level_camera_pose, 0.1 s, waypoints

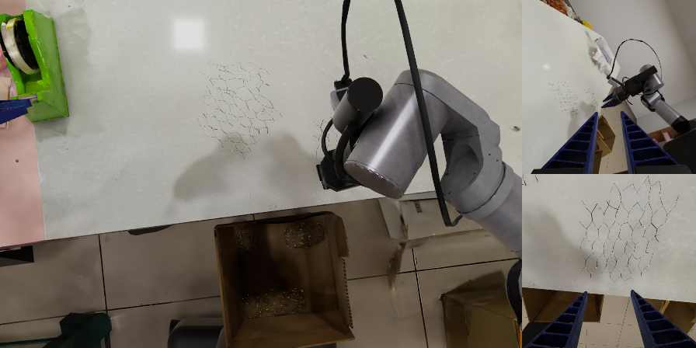R 161 801 75, -1 100 0, 96 1 26, 57. L -270 612 138, 95 9 31, 23 -86 -45, 31. Camera 849, 2 100 9, 100 -2 0
R540700269499600500596501526057 L432653284595509531523414455031

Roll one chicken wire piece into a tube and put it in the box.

R541700270500600500597500526056 L432654284595506529519412457022
